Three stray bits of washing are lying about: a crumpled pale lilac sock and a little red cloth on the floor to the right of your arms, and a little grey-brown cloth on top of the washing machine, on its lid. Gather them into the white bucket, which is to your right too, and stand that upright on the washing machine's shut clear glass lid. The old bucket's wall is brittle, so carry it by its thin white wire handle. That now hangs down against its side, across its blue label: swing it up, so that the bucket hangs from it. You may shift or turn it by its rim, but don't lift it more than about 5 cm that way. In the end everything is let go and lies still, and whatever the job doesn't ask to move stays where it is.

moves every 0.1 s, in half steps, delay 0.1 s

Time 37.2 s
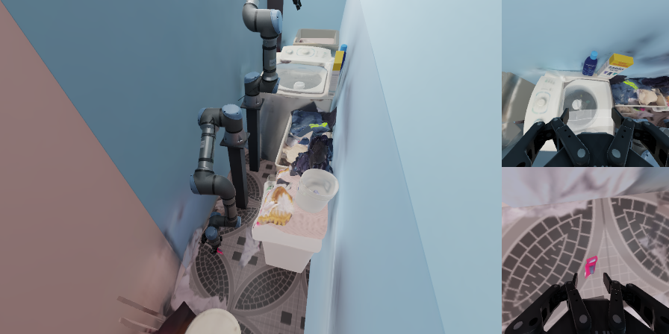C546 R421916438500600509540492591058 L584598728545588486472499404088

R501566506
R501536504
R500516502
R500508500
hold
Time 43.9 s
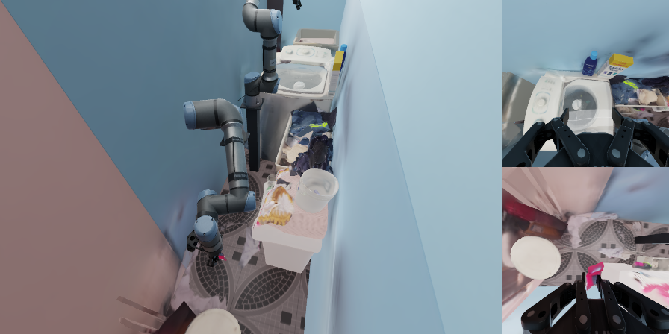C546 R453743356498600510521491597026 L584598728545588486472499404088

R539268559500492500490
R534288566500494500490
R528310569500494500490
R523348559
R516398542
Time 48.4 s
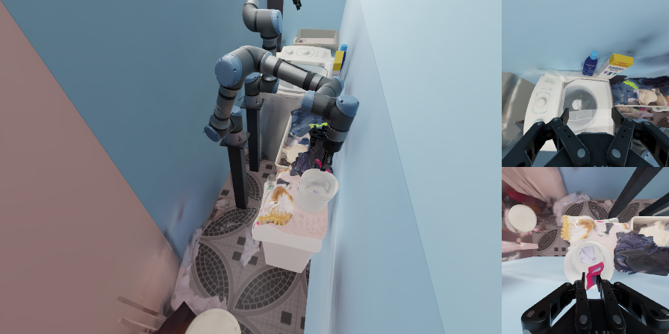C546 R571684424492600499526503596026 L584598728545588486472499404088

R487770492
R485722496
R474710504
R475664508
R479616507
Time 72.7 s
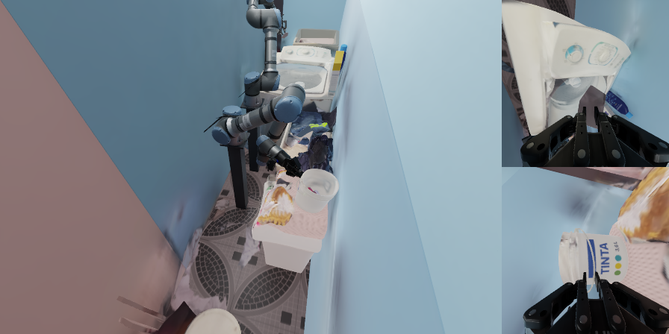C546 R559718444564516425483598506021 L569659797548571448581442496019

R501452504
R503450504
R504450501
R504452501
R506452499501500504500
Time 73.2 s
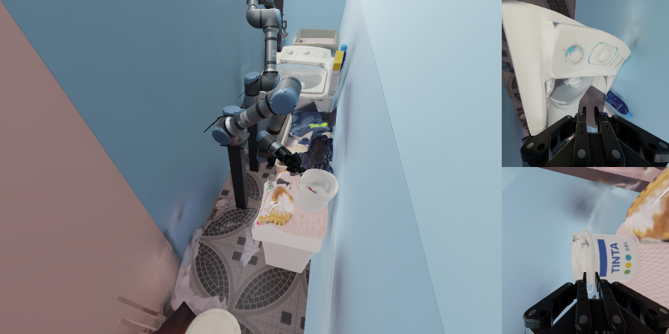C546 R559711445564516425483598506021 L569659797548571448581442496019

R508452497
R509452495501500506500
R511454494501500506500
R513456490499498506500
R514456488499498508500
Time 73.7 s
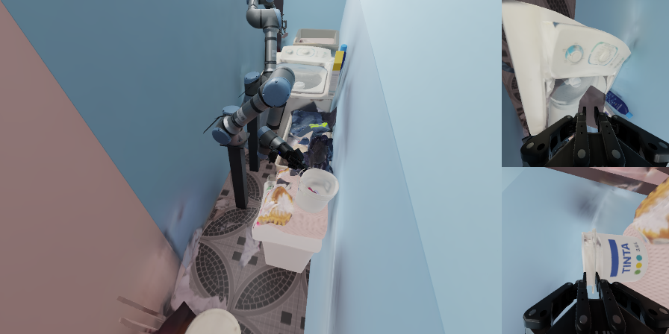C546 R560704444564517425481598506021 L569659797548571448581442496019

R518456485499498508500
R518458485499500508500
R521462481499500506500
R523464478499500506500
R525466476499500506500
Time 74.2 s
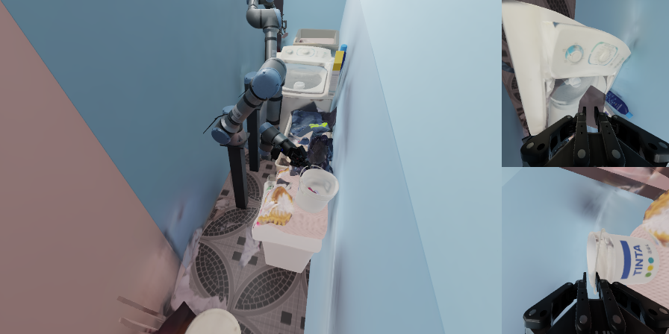C546 R563698442564520425477597506021 L569659797548571448581442496019

R525468476499498506500
R521474479
R518478481
R514484484
R512486486500500502500
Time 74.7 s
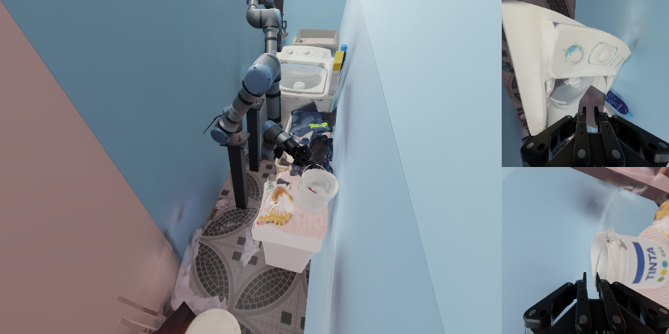C546 R566694439563521426474596505021 L569659797548571448581442496019

R510490488
R509490491
R509492493
R507492493
R507492493498500502500
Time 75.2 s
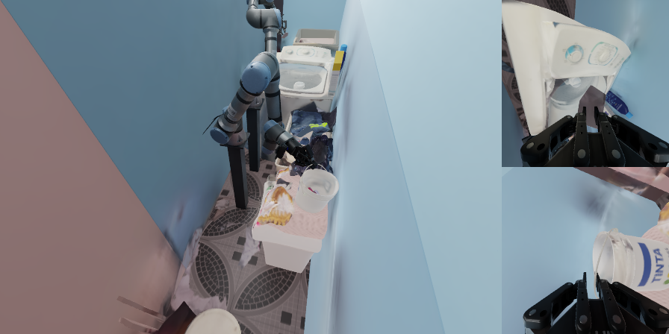C546 R568693437563522426473596505021 L569659797548571448581442496019

R507492495
R505492495
R505494495
R505494495
R505494493
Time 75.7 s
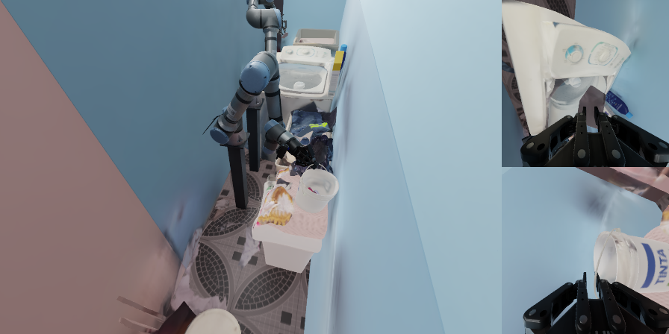C546 R569692437563522426472596505021 L569659797548571448581442496019

R505494495
R505494493
R505492495
R505494495500500502500
R503494495
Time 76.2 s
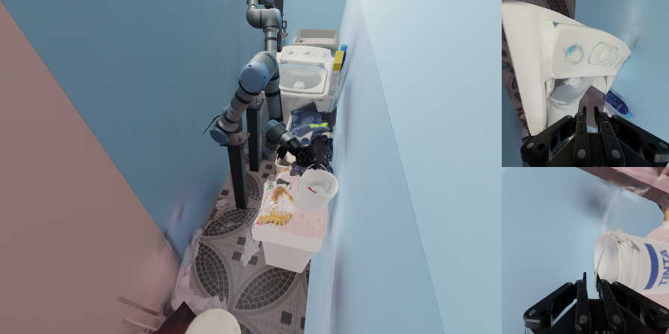C546 R570692436563522426472596505021 L569659797548571448581442496019

R502494498
R502496498
R500496500
hold
hold
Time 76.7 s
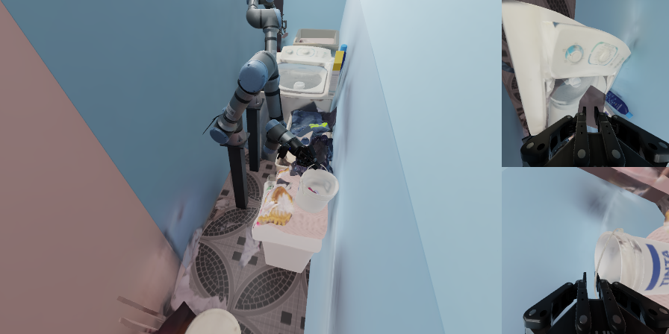C546 R570692435563523426471596505021 L569659797548571448581442496019

hold
hold
hold
hold
hold
R500502500500500500479
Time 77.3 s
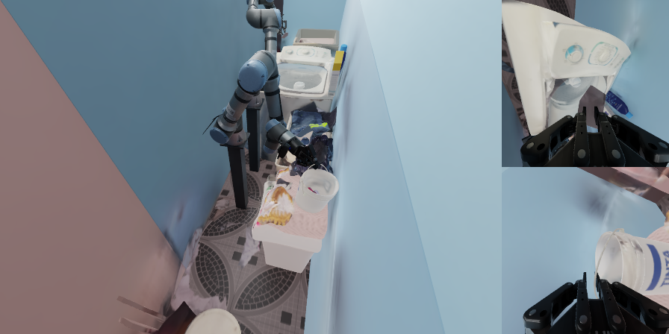C546 R570691435563523426471596505021 L569659797548571448581442496019

R500502500500500500479
R500502500500500500479
hold
R500504500500500500492
R500504500500500500494
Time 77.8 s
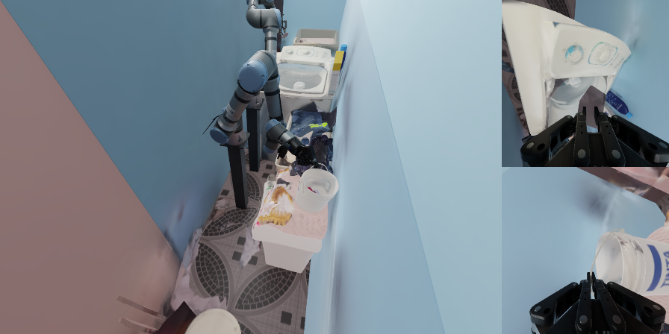C546 R570691435563522426471596505006 L569659797548571448581442496019

R507502493511500508494
R514498484521502517494
R519496477532504526494
R522490473537504531494
R524490470541504534494
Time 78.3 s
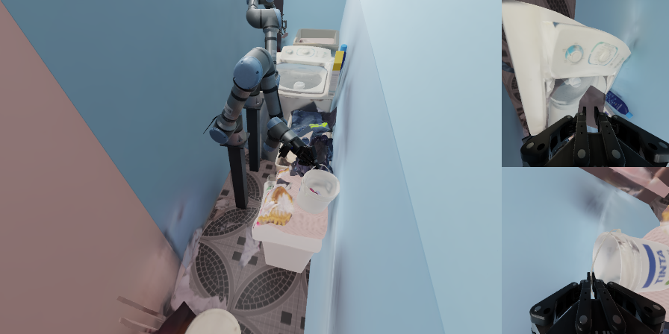C546 R571692434561531427466593512006 L569659797548571448581442496019

R524492470544504536494
R516484473541504530495
R507476477538504525495
R499468482535504517495
R496468486524504511495
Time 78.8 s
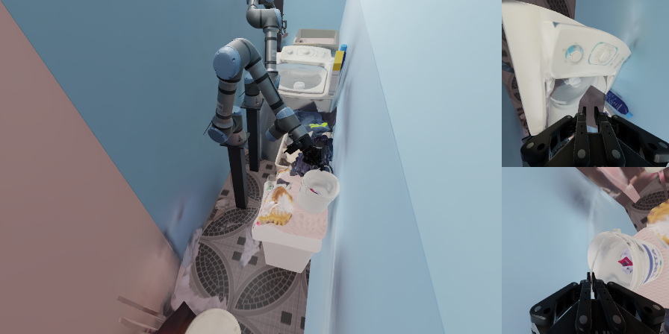C546 R575690430552555435451582531005 L569659797548571448581442496019

R492460489517504504495
R489456494512502498495
R485452496509502495495
R483448496509502491495
R481446497507502491495
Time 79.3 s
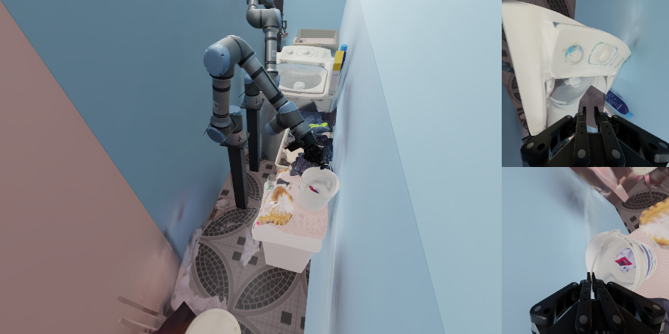C546 R573686428550563440450577539005 L569659797548571448581442496019

R481446497506502489495
R484450498507502491495
R488462498505502493495
R492472499503500495495
R496480499
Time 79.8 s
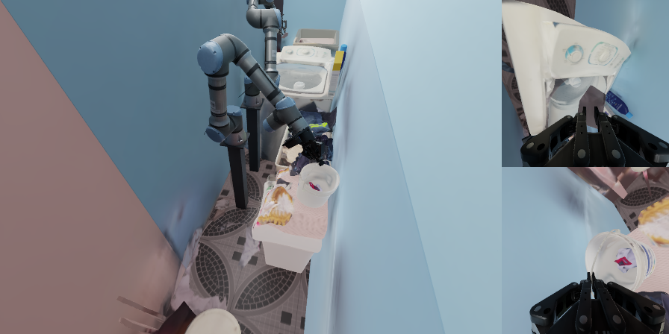C546 R571680428552563442453577543005 L569659797548571448581442496019

R498486498
R498488498
R500490498
R500492498
R500494500
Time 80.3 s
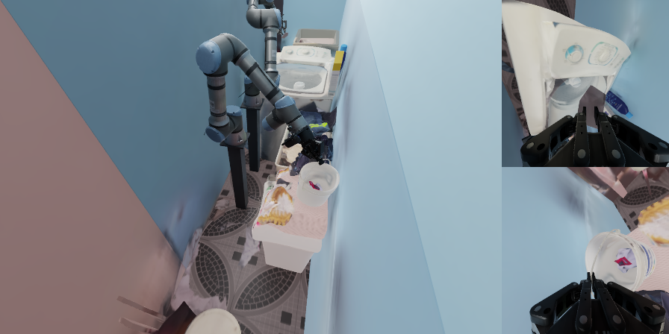C546 R571678428552563443454577543005 L569659797548571448581442496019

hold
hold
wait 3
R491494491
R465472469502494502495
R427438440503488506495
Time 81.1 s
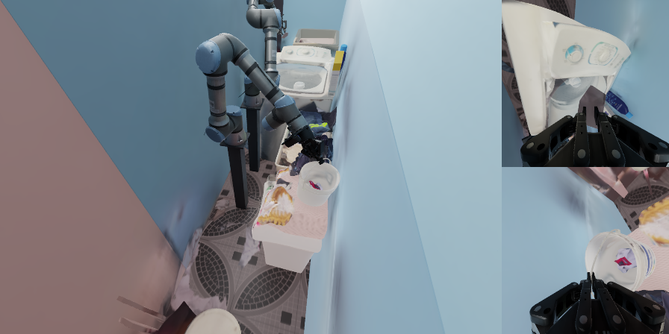C546 R570677428553563443454578543005 L569659797548571448581442496019

R378394412505480505495
R332352401505474505495
R355372420503478504495
R330348431500476500495
R321336449497476496495
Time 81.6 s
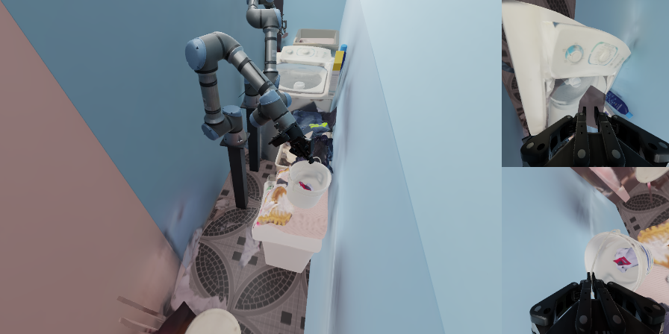C546 R553663416556566449448575540005 L569659797548571448581442496019

R319332463495476495495
R345354478495480495495
R389396490497486494495
R433436498497492496495
R464466499
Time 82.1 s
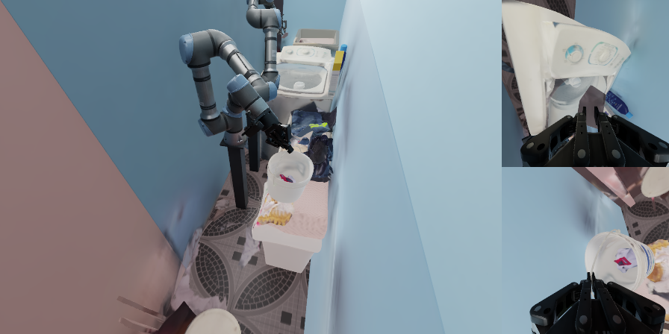C546 R530641410562564455445577533005 L569659797548571448581442496019

R482482501
R492490499
R496494501
hold
hold
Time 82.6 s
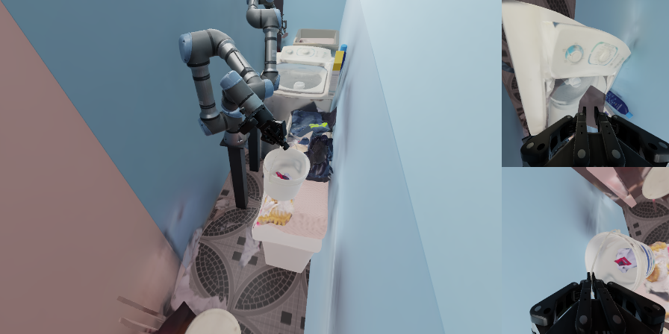C546 R527638410563563455446578532005 L569659797548571448581442496019

hold
hold
R511502506500498500495
R536502527500490500495
R577502560500478502495
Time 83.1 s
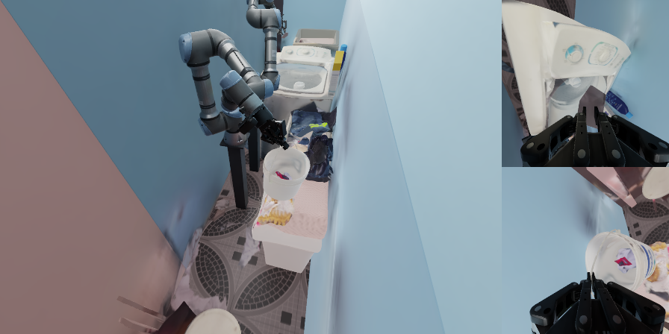C546 R527638411564563455446578532005 L569659797548571448581442496019

R624502601500462502495
R667504652501446504495
R703504705501430504495
R665504674500442502495
R675504717500432502495
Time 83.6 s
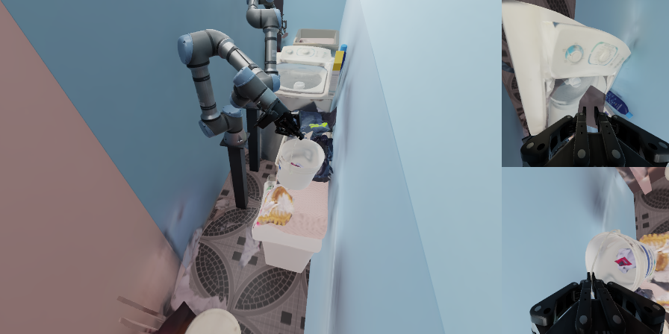C546 R549637430572564472438577517005 L569659797548571448581442496019

R625504664502450502495
R640504716500436502495
R649504774501422504495
R619504733500434502495
R618504788500422502495
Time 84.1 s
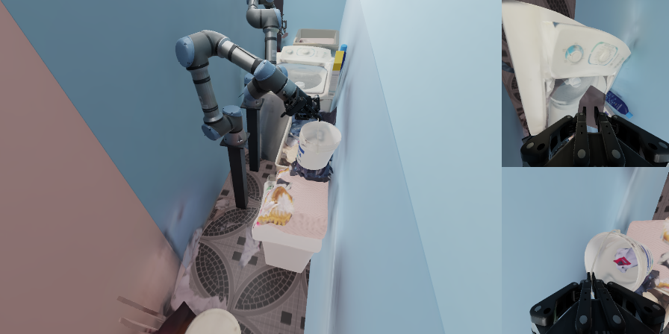C546 R569637458576564494436576499005 L569659797548571448581442496019

R580504719500442502495
R574504772500428502495
R548504709500444502495
R539504767500428502495
R524504707500444500495
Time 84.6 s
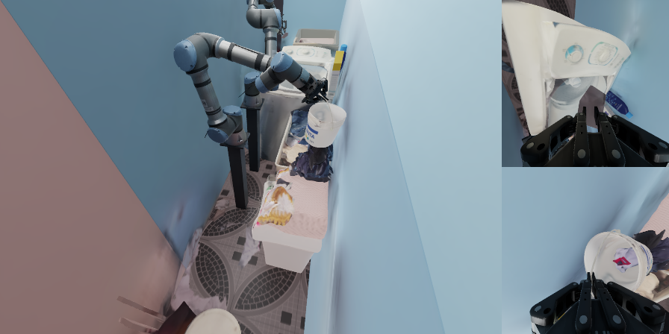C546 R583637495573565520439576476005 L569659797548571448581442496019

R510504763502430500495
R485504803502418500495
R482504751502432500495
R455504779502422500495
R460504702500442500495
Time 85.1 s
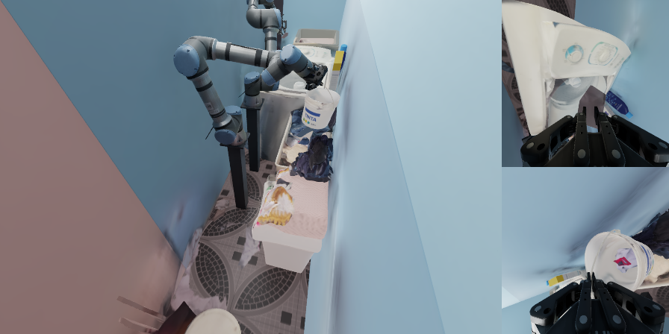C546 R584637534561564546452576457005 L569659797548571448581442496019

R437504723502434500495
R414506733502428500495
R394506744502422500495
R408506691502438500495
R402506676502442500495
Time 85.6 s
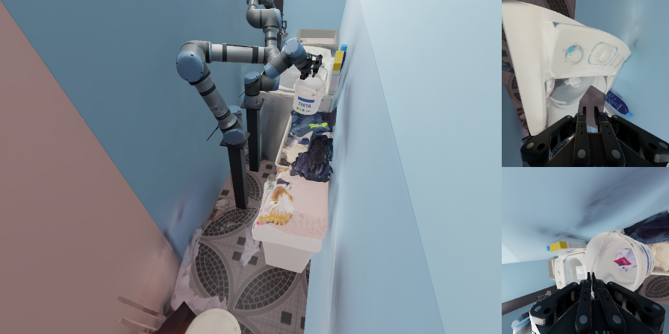C546 R575637569542564565471577443005 L569659797548571448581442496019

R404504649502448500495
R411504628502454500495
R425504600502462500495
R449504566500474500495
R469504539500484502495
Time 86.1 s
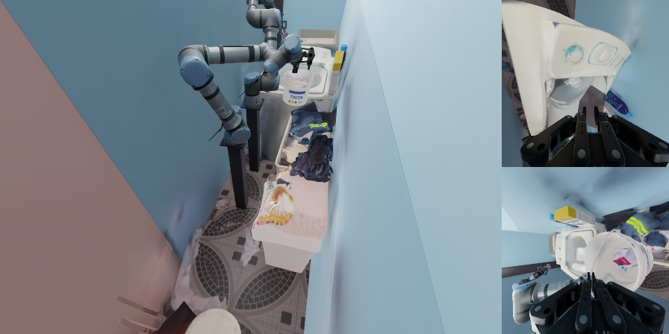C546 R561637591524563574487578438005 L569659797548571448581442496019

R483504521500492502495
R491504509
R497504505
R498504502
R498504500
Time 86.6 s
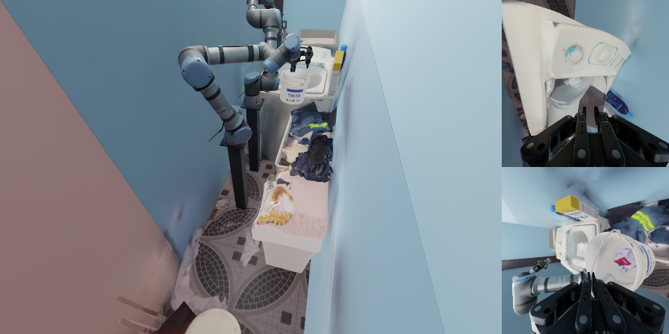C546 R558637594520563575489578438005 L569659797548571448581442496019

R500504500
hold
R507498503
R521488517
R546474538498498500495
R576456568
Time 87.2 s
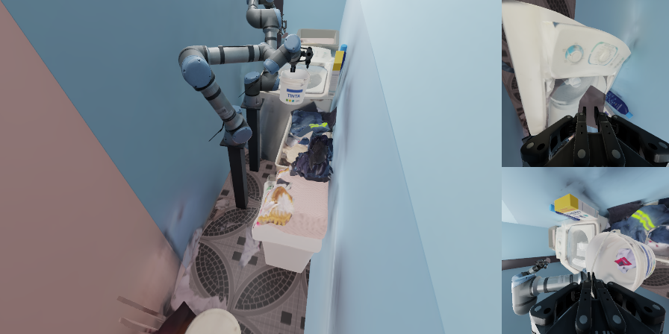C546 R559638595519563575489578438005 L569659797548571448581442496019

R607442600498496498495
R635432636498494498495
R658430673498494498495
R628446645
R636450674498494498495
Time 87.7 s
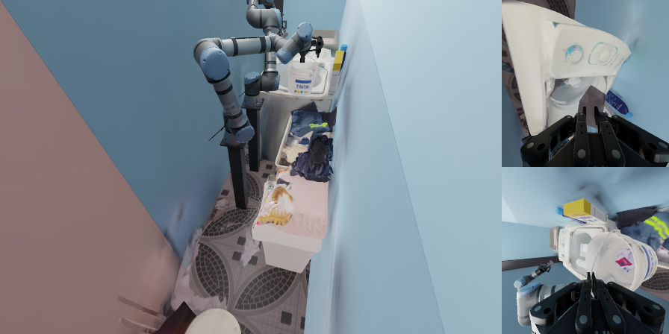C546 R575630611517564575491577437005 L569659797548571448581442496019

R643460706
R614470672
R623478711498496500495
R623492747500494500495
R598496704
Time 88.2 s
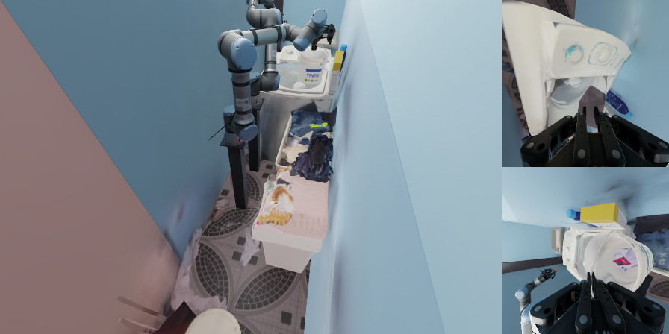C546 R594625638515565575492576436005 L569659797548571448581442496019

R597510741
R587526768500494498495
R566524719
R558540748502496498495
R544554762502496500495
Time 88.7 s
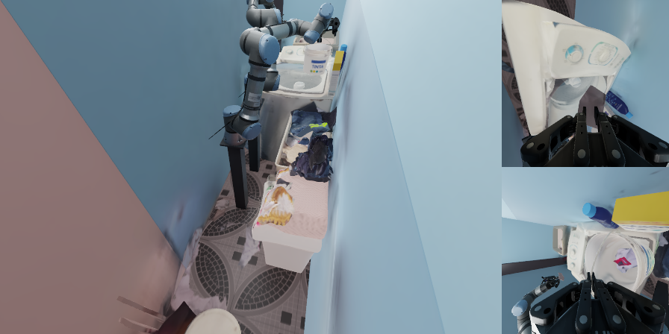C546 R608627674513565575494576435005 L569659797548571448581442496019

R530546710
R518558726502496500495
R506566725504496499495
R497572729
R487574716
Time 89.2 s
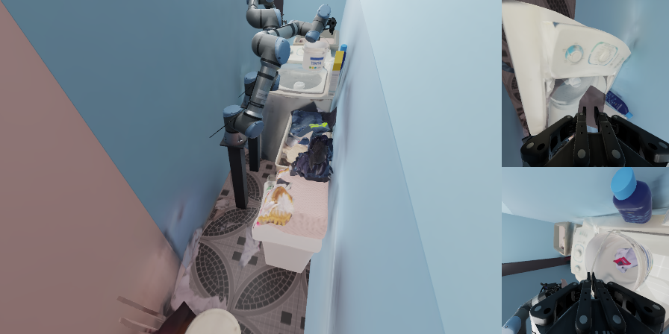C546 R613635708511564576496577436005 L569659797548571448581442496019

R482568684504496499495
R483552638
R487534589
R493518551
R498508527
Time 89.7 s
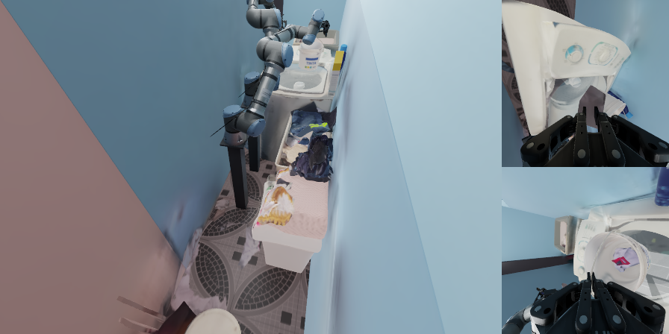C546 R610644733510563577497577437005 L569659797548571448581442496019

R500502512
R501498506
R502498502
hold
hold
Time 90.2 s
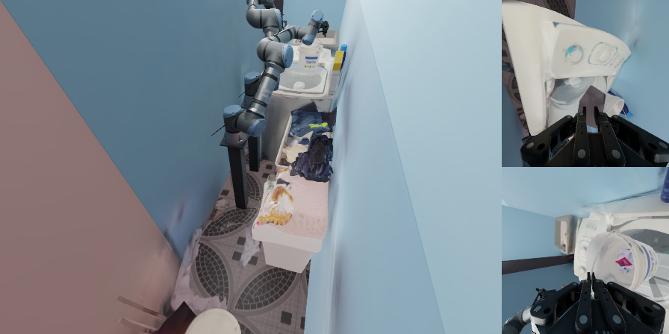C546 R610645736510563577497578437005 L569659797548571448581442496019

hold
hold
hold
hold
hold
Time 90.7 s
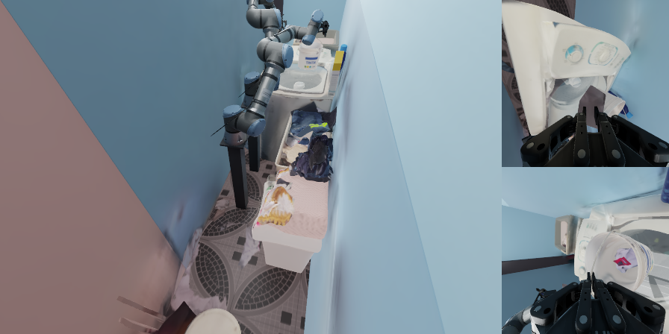C546 R610645736510563577497578437005 L569659797548571448581442496019

hold
hold
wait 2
R498508500
R498518500
R500522500
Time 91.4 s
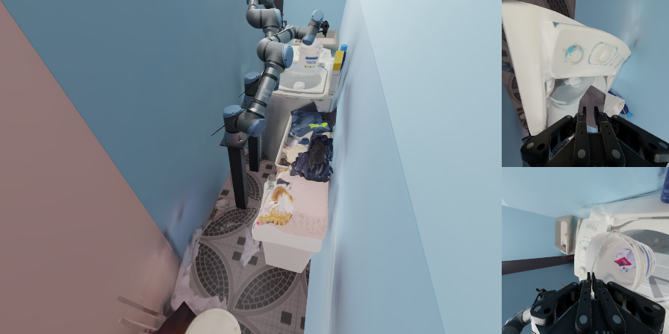C546 R610645735510563577497578437005 L569659797548571448581442496019

R500524500
R500524500
R500524500
R500524500500502500495
R500522498
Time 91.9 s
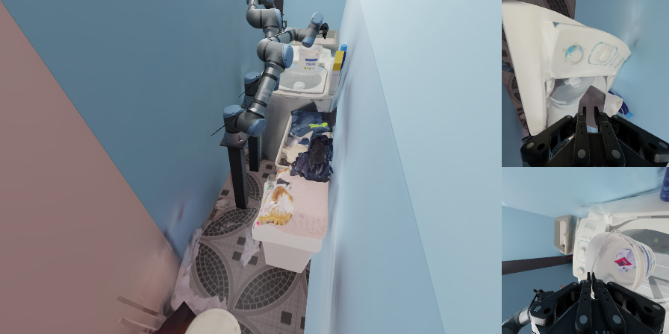C546 R610649735510563577497578437005 L569659797548571448581442496019

R499520496
R499516494
R497512494
R497510494
R497510494
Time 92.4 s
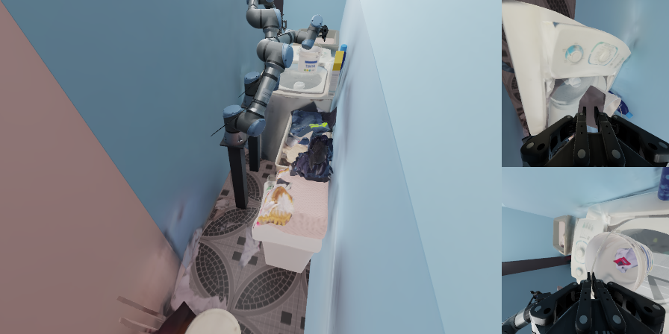C546 R610652735511563577497578437005 L569659797548571448581442496019

R499510494
R499510494
R499510492
R499510492
R499510492
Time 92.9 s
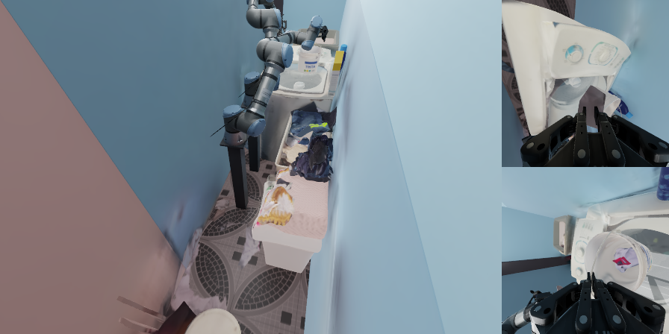C546 R610652734511562577497578438005 L569659797548571448581442496019

R499510492
R499510492
R499512492
R499512492
R499512490
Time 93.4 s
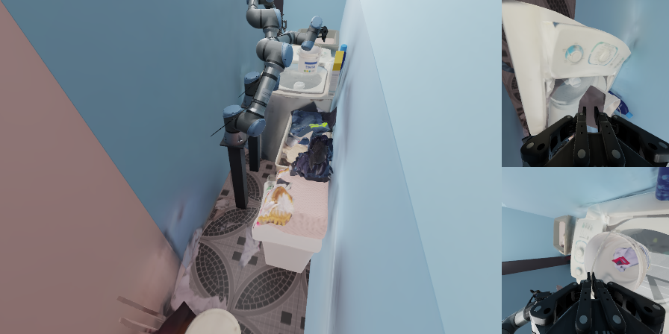C546 R610653733511562578497578438005 L569659797548571448581442496019

R499514490
R499514490
R499514492
R501514494
R501512496
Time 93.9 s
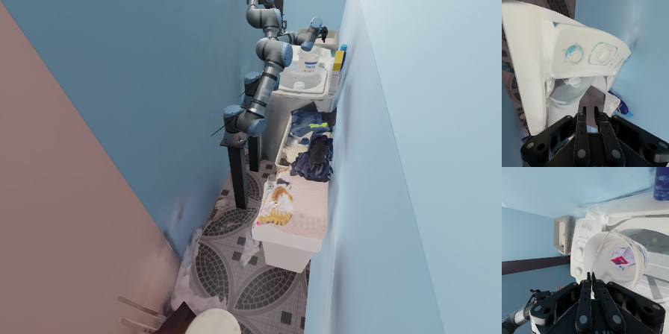C546 R609653732511562578497578438005 L569659797548571448581442496019

R502512498
R502512498
R502512498
R502512498
R502512498
R502512498
R502512498
R502512498
R502512498
R502512498
R502512498
R502512498498500500516
R502512498498500500516
R502512498498500500516
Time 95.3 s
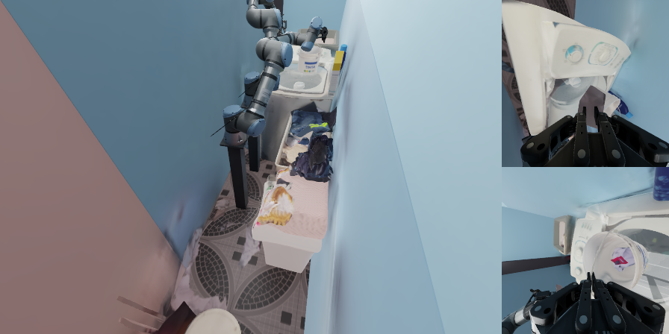C546 R609653732511562578497578438005 L569659797548571448581442496019

R502512498498500502516
R500508500498500502507
R500506500
R500504500
hold
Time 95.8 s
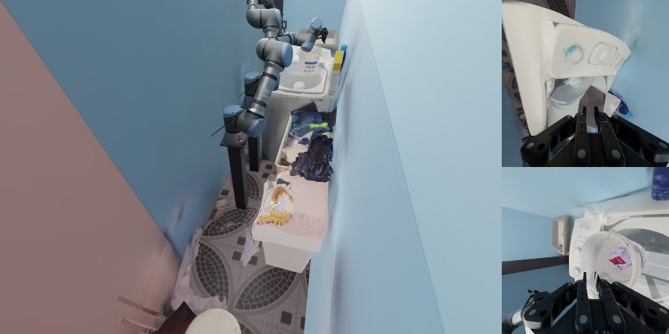C546 R610655731510563577497578437021 L569659797548571448581442496019

hold
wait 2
R497504482
R492518445
R487526425
R488518433
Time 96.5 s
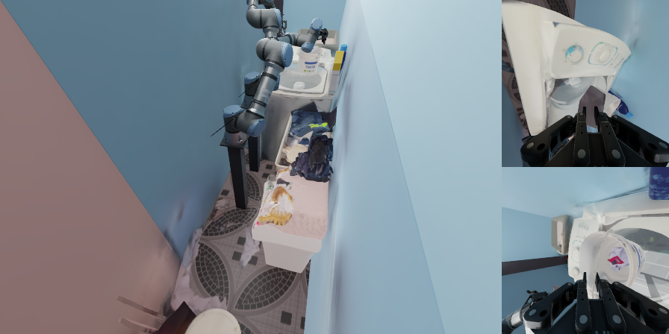C546 R610656729510563577496577437021 L569659797548571448581442496019

R489512451
R492506471
R496502484
R497498492
R499498494
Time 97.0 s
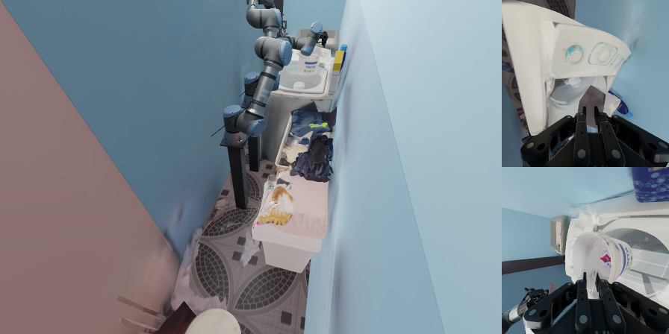C546 R608658723510563577496577437021 L569659797548571448581442496019

R499496496
hold
hold
hold
hold
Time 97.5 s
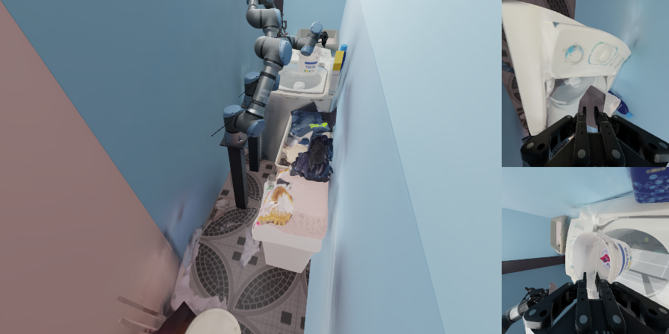C546 R608658722510563577496578437021 L569659797548571448581442496019

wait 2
R502496484
R508482432
R511466355498500500500
R507452271
R503458296
R488456245
R464458210
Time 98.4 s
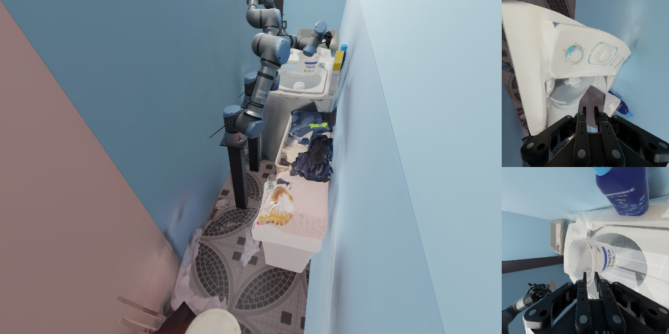C546 R610653700510563577496577437021 L569659797548571448581442496019

R466470262
R442474240
R425484244
R435490299
R431496314
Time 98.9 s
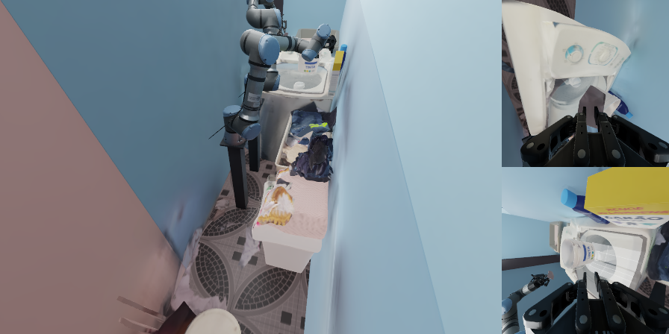C546 R604647662510564577496577436021 L569659797548571448581442496019

R441500359502500500500
R457504401
R471504438
R483504466
R491502483
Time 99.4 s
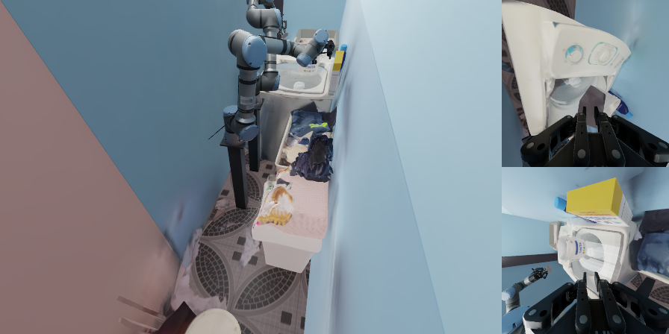C546 R596647642510563577497578437021 L569659797548571448581442496019

R495502493
hold
hold
hold
hold
